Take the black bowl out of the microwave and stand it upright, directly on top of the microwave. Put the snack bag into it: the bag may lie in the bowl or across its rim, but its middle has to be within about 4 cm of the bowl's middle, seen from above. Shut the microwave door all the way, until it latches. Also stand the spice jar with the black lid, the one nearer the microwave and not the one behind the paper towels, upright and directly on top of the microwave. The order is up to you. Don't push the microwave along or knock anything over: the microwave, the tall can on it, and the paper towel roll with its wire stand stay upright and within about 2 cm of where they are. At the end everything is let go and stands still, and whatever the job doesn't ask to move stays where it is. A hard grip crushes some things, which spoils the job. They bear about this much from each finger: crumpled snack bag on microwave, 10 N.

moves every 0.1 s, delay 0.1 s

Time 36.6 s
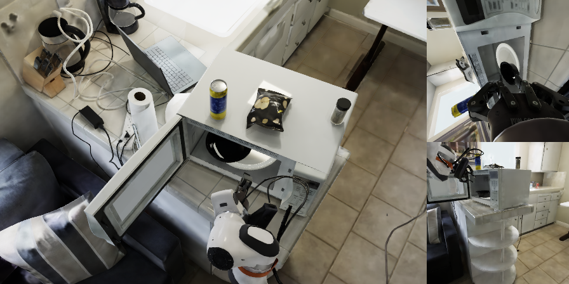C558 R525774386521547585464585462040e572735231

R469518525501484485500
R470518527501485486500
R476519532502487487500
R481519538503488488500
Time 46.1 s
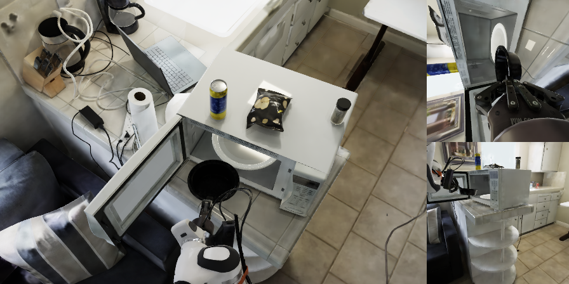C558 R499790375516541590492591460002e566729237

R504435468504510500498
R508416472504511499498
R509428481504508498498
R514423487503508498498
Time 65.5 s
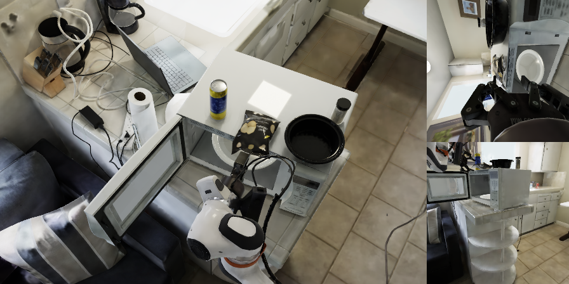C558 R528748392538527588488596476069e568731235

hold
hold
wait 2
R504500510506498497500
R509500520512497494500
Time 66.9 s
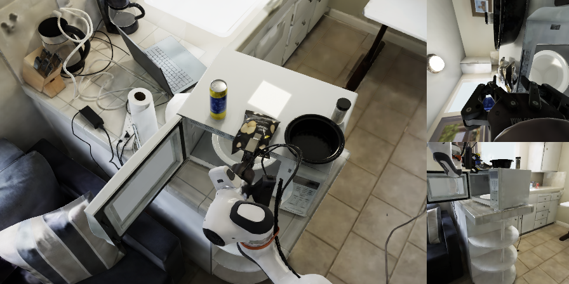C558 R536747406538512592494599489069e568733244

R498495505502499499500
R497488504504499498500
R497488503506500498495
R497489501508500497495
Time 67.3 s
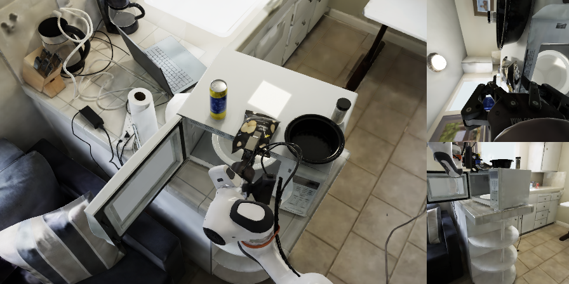C558 R536745407537510592496600491069e568733244

R496492501509500497487
R497495500509500497490
R498491500509501497492
R498483499509502497500e492491500
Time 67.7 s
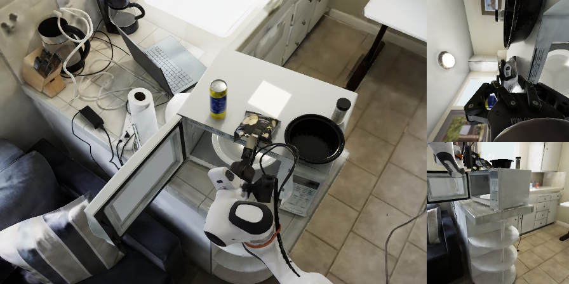C558 R535741408536500593500600500054e568732244

R499469499507502498500e488486498
R500456500505502499500
R501443500503502500500
R501439500
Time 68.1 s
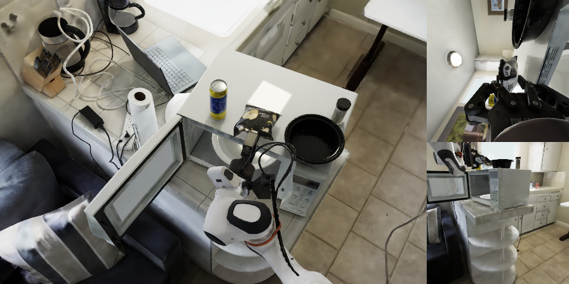C558 R535733408536493593502600507054e566731244

R502439499e482480495
R502440500e483482496
R503459500
R503477500498501498500
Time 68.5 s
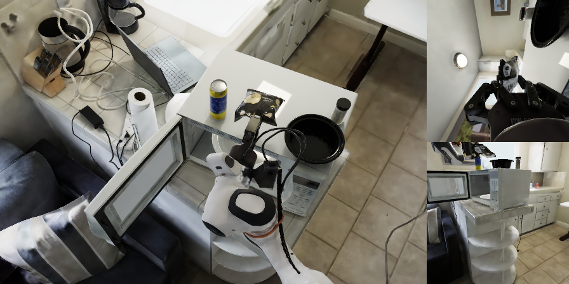C558 R535715408536492593500600509054e562726243

R502494499497501499500
R503502499497501499500
R503504499497501500500
R503503499497501500500
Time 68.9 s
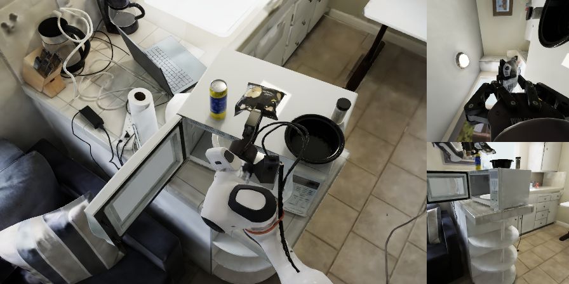C558 R535710408537491593501600509054e560724243

R503503499
R502501499
hold
hold
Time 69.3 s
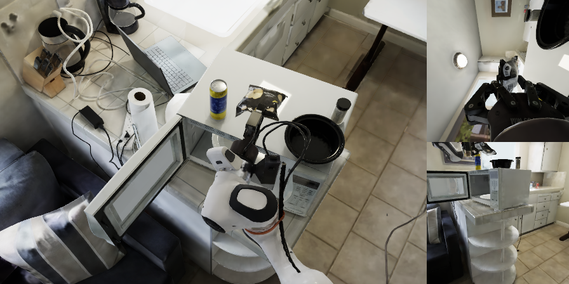C558 R535711408537493593501600507054e560724243

hold
hold
hold
hold
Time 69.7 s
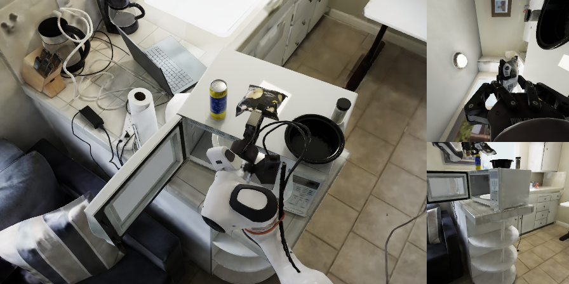C558 R535711408537493593501600507054e560724243

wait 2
R514501496500501500500
R529501492500502500500
R542501488
R533501489500501500500
R534501489500501500500
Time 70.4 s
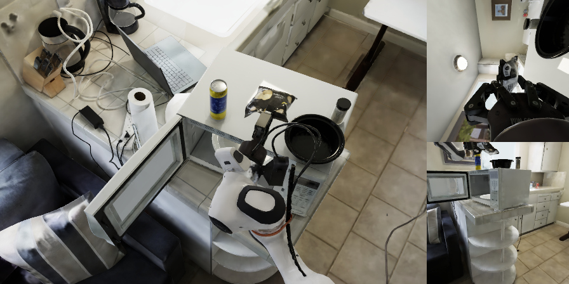C558 R544711406540493591502600507054e561725240

R534501489500501500500
R537501488501501500500
R528501490
R531500489501501500500
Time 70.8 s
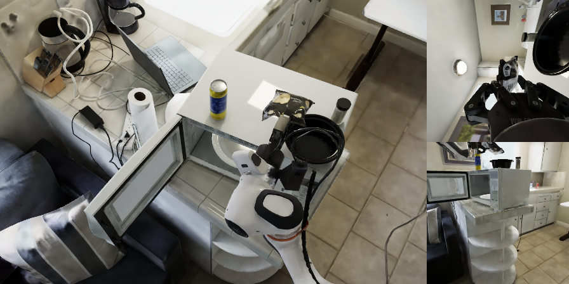C558 R555711403543494590501600506054e564726236

R533500489
R538499488501501499500
R529499491
R530507492499500500500
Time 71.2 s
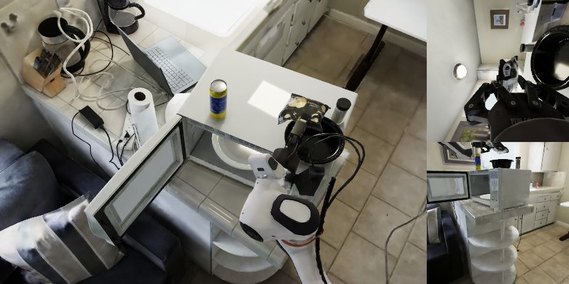C558 R566711400545495589501600505054e566728232

R531515494497500501500
R529519495496500502500e504505493
R522528499492500504500e501501496
R512534502489500506500
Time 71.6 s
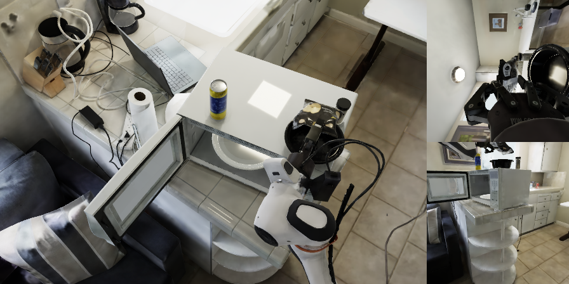C558 R575714397547498588500600503054e568730229

R504535506487499507500
R500534507485499507500
R501528510483499507533
R503521512481500508533
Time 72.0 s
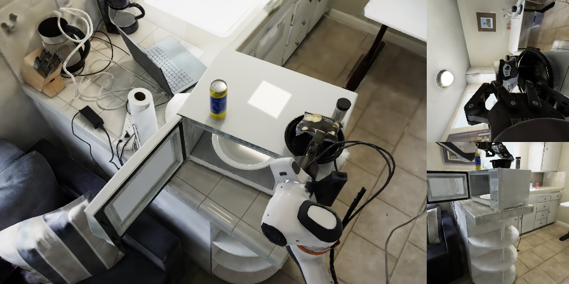C558 R578724397546514588491599489056e567729228

R505512517482500508530
R506506521482500507522
R507506521481501507513
R507509520480502508505
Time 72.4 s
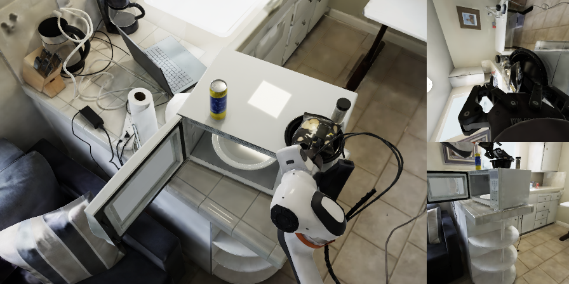C558 R579727399542534584482594471085e565727232

R502511513481502508500
R498511506482501508500
R492508496485501506500
R487504488489501504500
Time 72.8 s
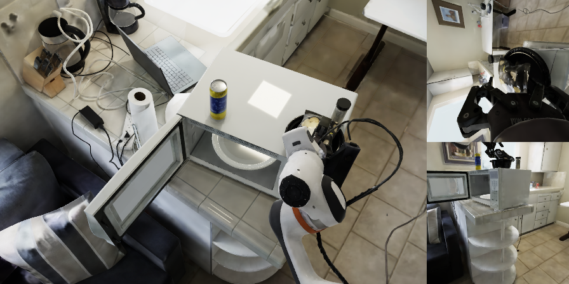C558 R579729401538552576473585455087e564727238

R483500479492501502500
R482498473494502501500
R485501472494502500500
R488504472495502499500
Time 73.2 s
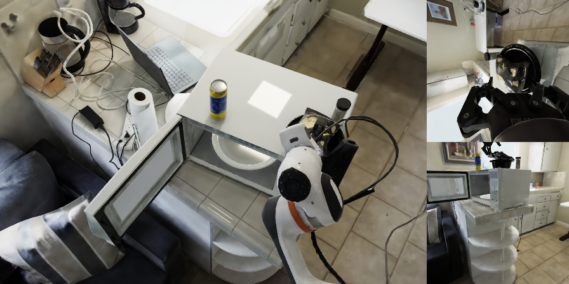C558 R574727397535558573470581449087e563726237

R490507476496502499500
R491508479496502499500
R492509482496502499500
R493509484497502500500
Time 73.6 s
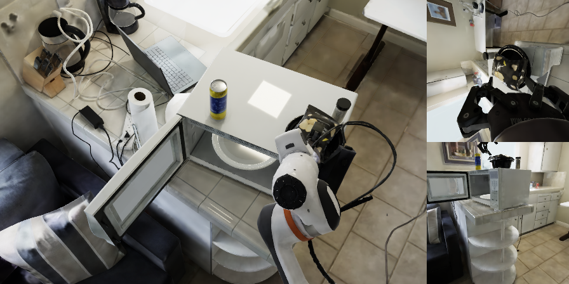C558 R571725391535559572471580448087e563725232

R494508486497502500500
R495508486497502500500
R495508486497502501500
R495508487498502501500
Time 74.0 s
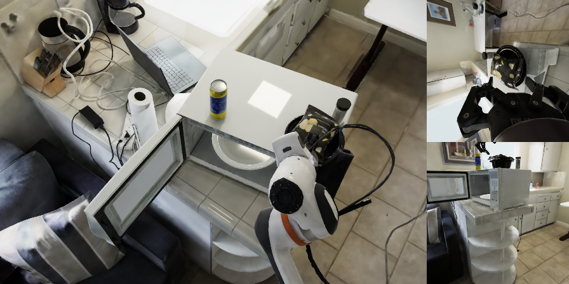C558 R570725388536560572472580447087e562724230

R497509490
R498510492
R499511494498502501500
R498511495498502501500
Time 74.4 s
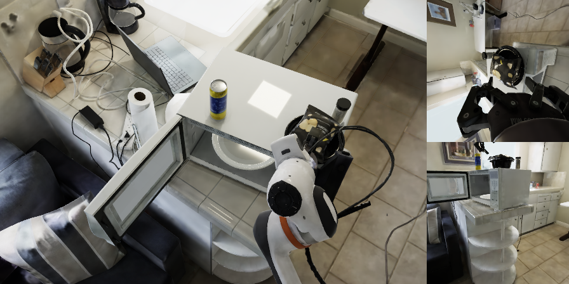C558 R569724387536560571472580447087e562724228

R498510495498502501500
R499510495498502502500
R499508496
R500505497
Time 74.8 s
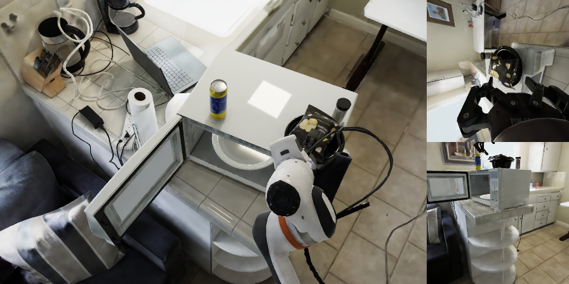C558 R569726386536561570472579446087e562724228

R500502499
R500501500
hold
hold
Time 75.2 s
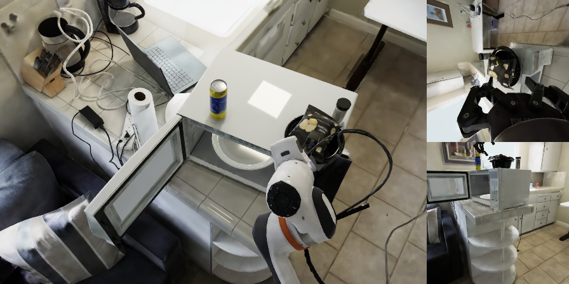C558 R569727385536562570470578446087e563724228

hold
hold
R485499500
R470499500
R457499500
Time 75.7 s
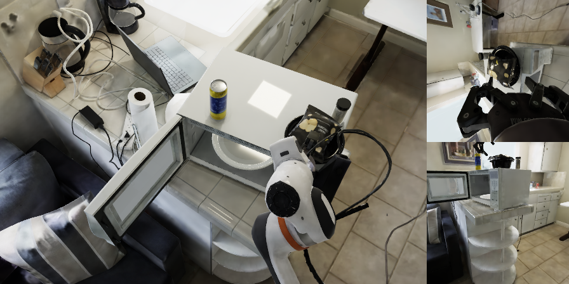C558 R567727385536562570469578446087e562724228

R464500500
R463500501
R462500502
R457500502
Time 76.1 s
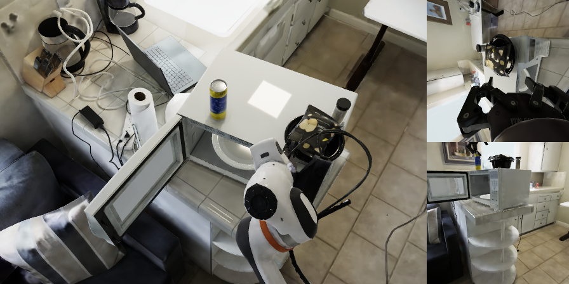C558 R555727384535562570470579446087e561722228

R465501502
R463501502
R461501502
R455501502
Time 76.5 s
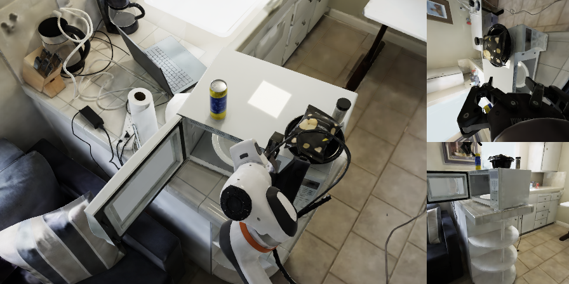C558 R543727384536561571470579446087e557720229

R464501503
R462501503
R460502503499500500500
R455502502499500501500
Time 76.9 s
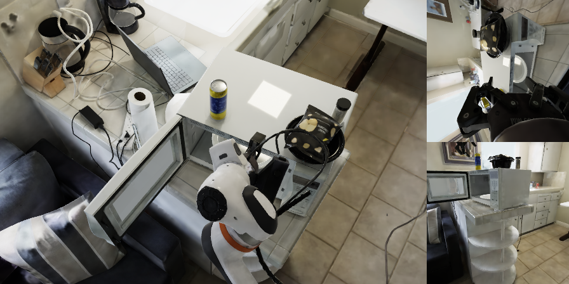C558 R532727383535561571470579446087e554717231

R463502502
R462502502499500502460
R460502503499499504460
R455503503499498505460
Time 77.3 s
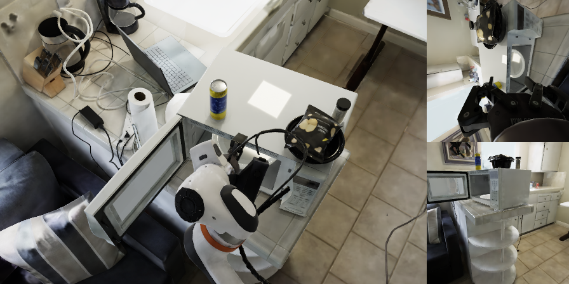C558 R520727383534562571470579446080e551715233

R464502503499498504460
R462501503498498505460
R460501502498498506460
R454501503498497507460
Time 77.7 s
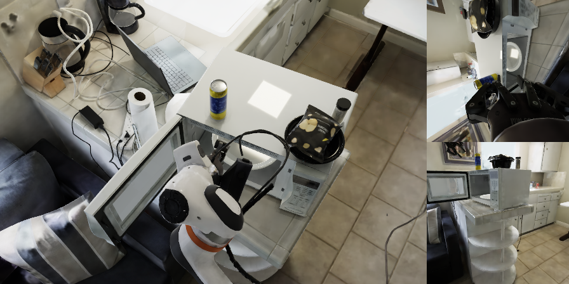C558 R508729382529564571467577444045e549714235

R463499504499498506460e492498516
R461498505499498506469e491497516
R459498505499497506478
R454500505499497507487
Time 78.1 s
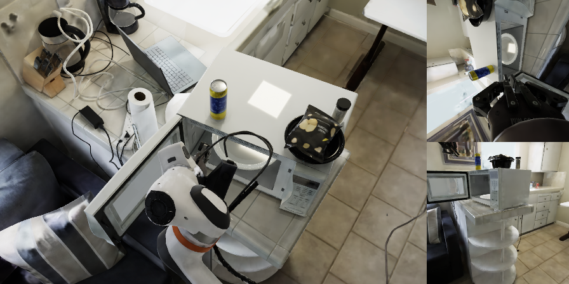C558 R496729381522566572465574443009e547714238

R464500506499498506500
R462500508499497506500
R459499509499497507500
R453499509499496508500
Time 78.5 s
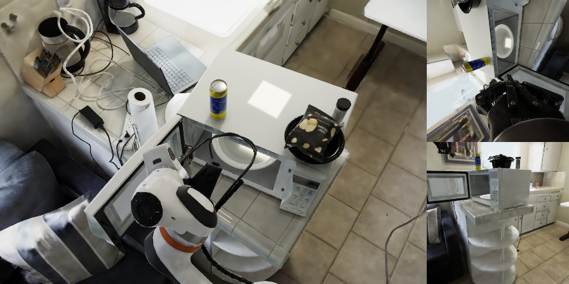C558 R484730380516568571462571440000e545713241

R461498510500497507500
R459497510500497506500
R457497510500496507500
R451497510500496508500
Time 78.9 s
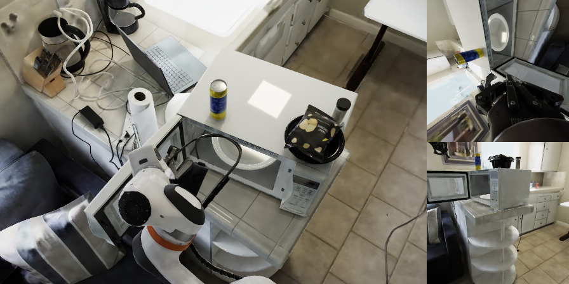C558 R473732380509570571460567438000e542712244

R460497510501497507500
R459497510501497507500e483497516
R456497510501497507500
R450497510501496508500
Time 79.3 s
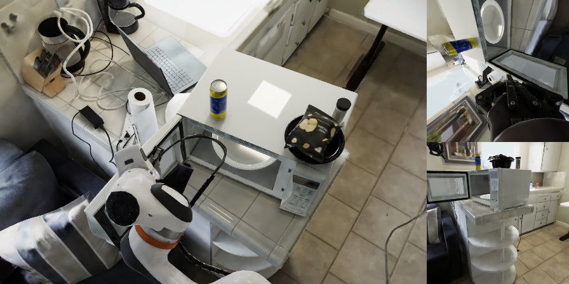C558 R461732379502571570458564436000e539712248

R459496510501496507500
R459495510501497507500
R457495510501497507500
R451495509501496508500
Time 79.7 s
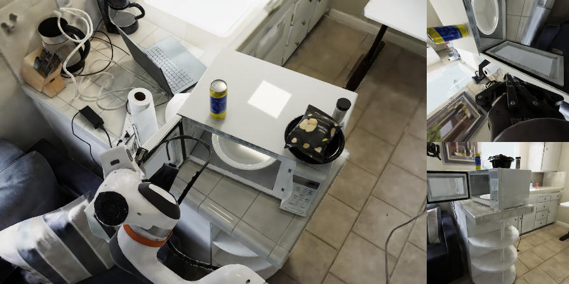C558 R449734379495572570456561434000e535711251

R460494509501497506500
R458494509501497506500
R456493509501497507500
R451494509501496508500
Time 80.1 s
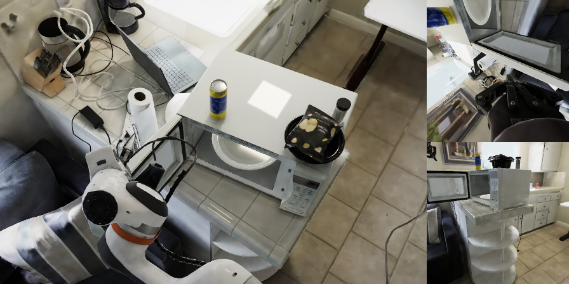C558 R437735379487572568455557431000e531711254

R460493509502497506500e477499513
R459493509502497506500
R456492509502497507500
R451493509502497509500
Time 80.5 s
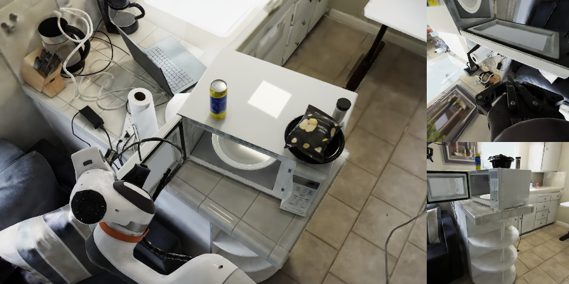C558 R424736378480572567454554429000e526710258

R461492509502498507500
R468503508502498506500
R473513508503498505500
R478516508503499504500
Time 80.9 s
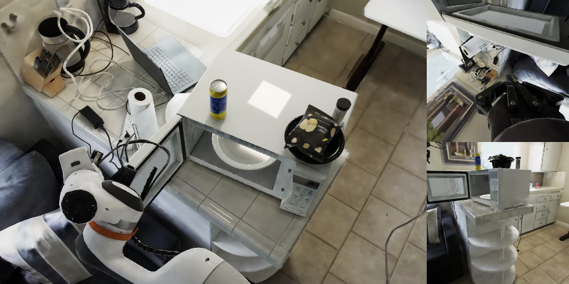C558 R413739378474571565453550427000e521711261

R484526507503499503500
R491532506503500502500e496501505
R495527506504500501500e498501504
R497531506504499501500
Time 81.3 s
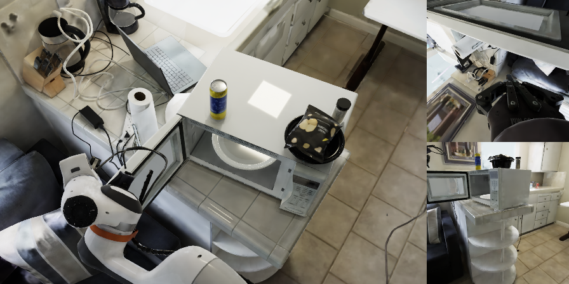C558 R410748378472571565452548427000e519711262

R497534506504499501500
R497529506503499501500
R509521497503499500500
R520511489503499499500
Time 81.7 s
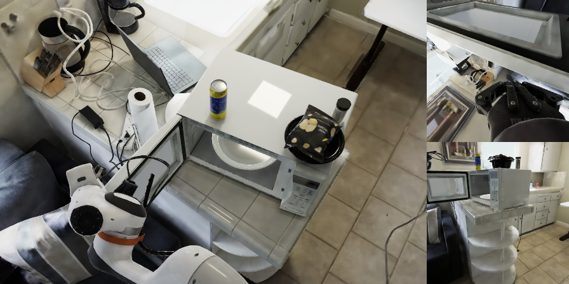C558 R410759378472571565452548427000e520711263

R526508486503500498500
R533502482503500498500
R536498479502500498500
R540495476501500497500
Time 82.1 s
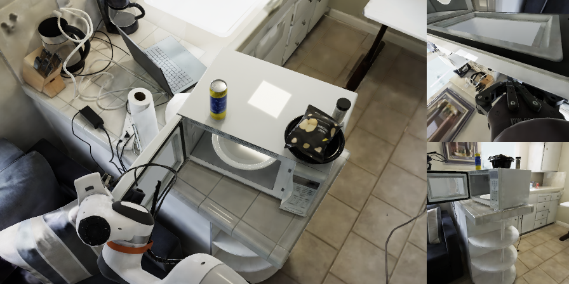C558 R417763373475572565453550427000e525711258

R533495481
R534495481500500497500
R537497480500500496500
R543498477499500494500e545516487
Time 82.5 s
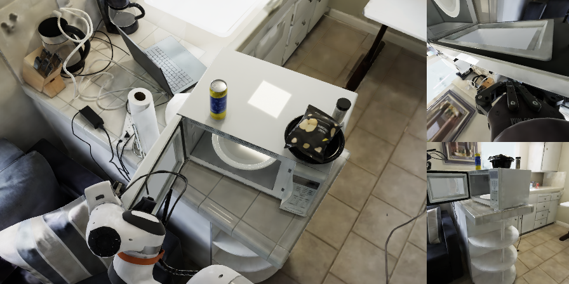C558 R427762367478573565453551428000e534711253

R535498481500499495500e538515490
R538498482499499495500
R541499482499498494500
R547500481499499492500
